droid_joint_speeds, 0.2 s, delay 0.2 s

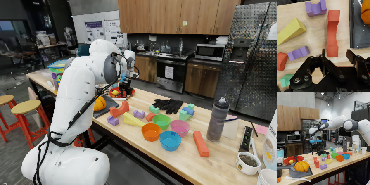R joints 17 34 -1 -78 8 100 34, 626 226 122, -24 8 -97, 34 94 -1, 61. Camera -128 -323 611, 78 44 -44, 47 -88 -4

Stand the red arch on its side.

[0.00, 0.11, 0.00, -0.16, 0.01, 0.26, -0.04, 0.31]
